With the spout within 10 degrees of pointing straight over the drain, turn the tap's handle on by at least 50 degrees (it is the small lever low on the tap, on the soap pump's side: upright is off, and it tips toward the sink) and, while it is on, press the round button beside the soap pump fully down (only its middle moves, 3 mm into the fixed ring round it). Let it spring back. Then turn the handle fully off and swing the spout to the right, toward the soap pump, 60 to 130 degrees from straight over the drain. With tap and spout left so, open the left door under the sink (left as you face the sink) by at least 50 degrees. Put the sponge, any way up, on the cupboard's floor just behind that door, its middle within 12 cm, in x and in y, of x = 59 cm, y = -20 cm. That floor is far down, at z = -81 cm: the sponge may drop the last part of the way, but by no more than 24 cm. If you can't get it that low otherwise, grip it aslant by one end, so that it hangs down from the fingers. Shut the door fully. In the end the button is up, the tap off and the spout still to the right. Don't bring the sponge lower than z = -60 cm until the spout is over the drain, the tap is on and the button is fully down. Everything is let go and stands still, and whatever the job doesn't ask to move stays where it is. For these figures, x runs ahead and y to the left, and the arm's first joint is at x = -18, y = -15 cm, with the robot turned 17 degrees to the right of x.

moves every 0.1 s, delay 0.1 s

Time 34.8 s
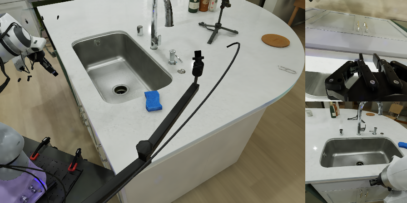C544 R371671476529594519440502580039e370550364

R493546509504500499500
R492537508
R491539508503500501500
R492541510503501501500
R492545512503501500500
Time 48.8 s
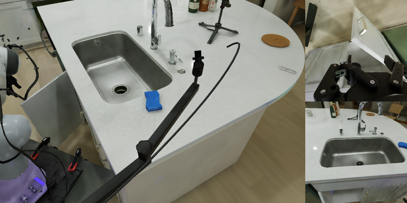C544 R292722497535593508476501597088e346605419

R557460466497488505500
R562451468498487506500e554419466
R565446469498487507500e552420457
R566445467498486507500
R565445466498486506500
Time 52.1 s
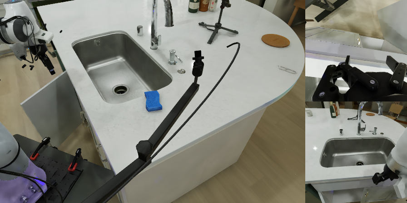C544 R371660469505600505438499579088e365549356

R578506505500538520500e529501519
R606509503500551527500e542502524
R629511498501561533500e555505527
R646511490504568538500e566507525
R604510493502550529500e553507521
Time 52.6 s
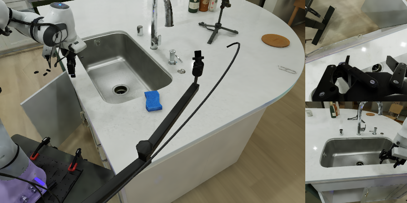C544 R411661466480597516499484599088e374549358

R612509483504552530500e556510515
R621507471507557531500e558512508
R644503450511566534500e563514497
R613503457508550527500e552512496
R621503442511552527500e555514488
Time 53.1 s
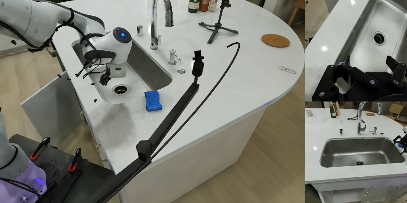C544 R458662451471584546567483573088e391552359

R619503433513553526500e554515482
R613503426514551524500e550516478
R594503431513542521500e543515479
R564504452510529516500e533513485
R534504480506516512500e523510493
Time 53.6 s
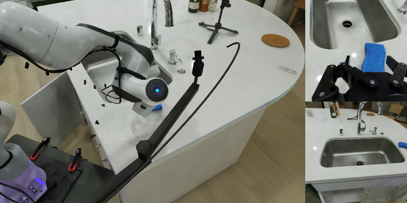C544 R498662421491568572598493519088e403555353

R512503502503507509500
R502503513501503508500
R499502513500501507500
R499503511500501506500
R500504509500501506500
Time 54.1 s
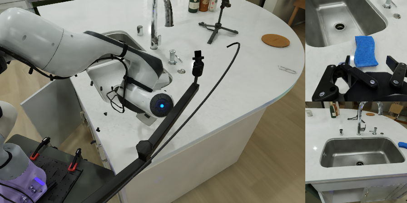C544 R501662420493566575599496513088e406556351

R500505507500500505500
R501505504500500504500
R501504501
R501502499
R500500498
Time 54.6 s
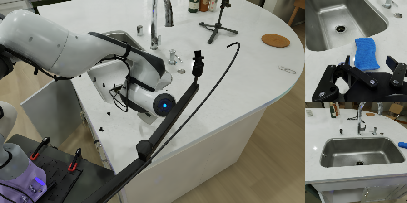C544 R501663422490565576599501512088e408557351

R499499497
R498499497
R498499497
R498499498
R498499498
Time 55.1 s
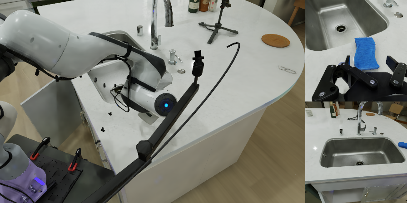C544 R501663422490565575599501513088e409557351

R498499499
R498499499
R498499499
R499507499500499499500
R500514500
R501519500500498499500
R501519500
R503521501500497499500
R505520501500497498500
R506519501500497498500
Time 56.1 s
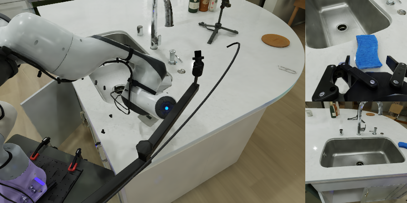C544 R500667421488566575599502514088e411558351

R508518502500498498500
R509517502500498498500
R509517503500498497500
R509516503501498497500
R509513503501498497500
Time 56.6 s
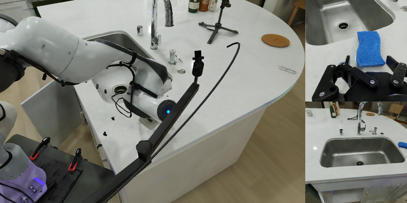C544 R500671421486566574599503516088e413560351

R509511503500499497500
R509509502500499497500
R509508502500499497500
R508507502500499497500
R508507502
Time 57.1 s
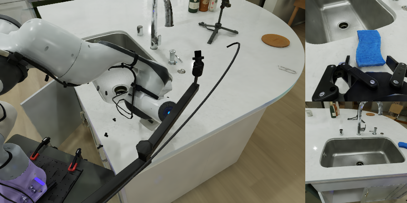C544 R500672421486565574599503517088e414560351

R507507502
R505506502
R503503502
R501501502
hold
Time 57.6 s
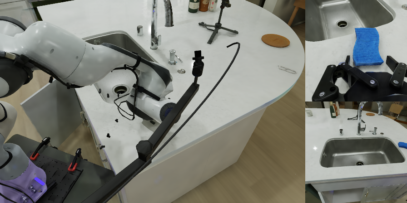C544 R502674422486566574598500518088e416562352

R500498500
R499498500
R499498499
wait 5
R499499499500501500460
R499499499500501500460
R499499499500501500460
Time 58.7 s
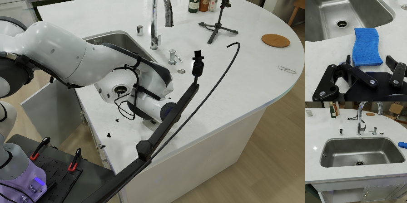C544 R502674422486566574598500518076e416562352

R499499500500501500460
R498499500500501500460
R498500500500501501460
R498500500500501501460
R499499500500501500460
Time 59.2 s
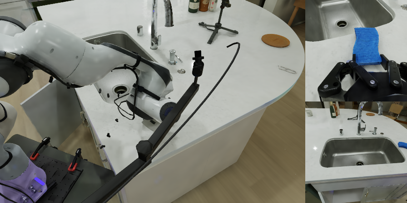C544 R502674422487566574598500518062e416562352

hold
hold
hold
hold
R495484504
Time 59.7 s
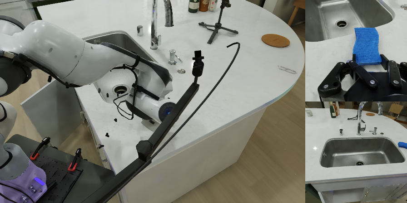C544 R502673421487566574599500517062e415561352

R490468508
R481456514
R472449518
R465449521
R461451521
